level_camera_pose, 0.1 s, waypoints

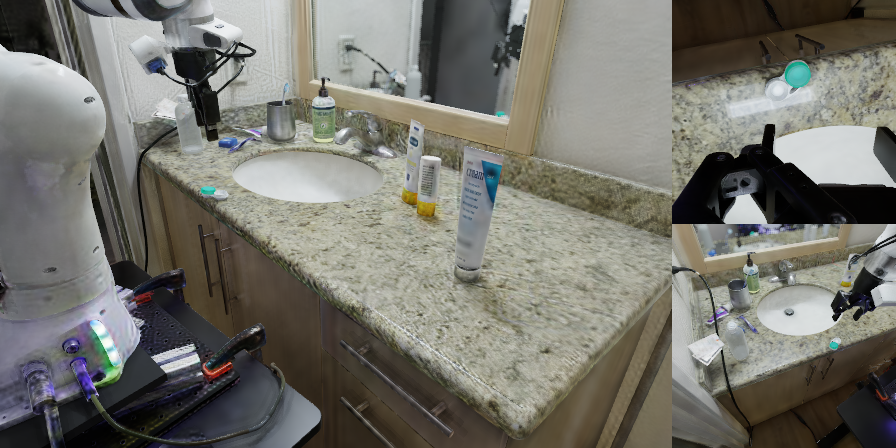R -261 231 869, -2 99 17, -48 -16 86, 74. Camera 375, 0 45 89, 100 0 0
R435558467498599517452484586074

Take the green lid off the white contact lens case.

R435564467501599512473488596067
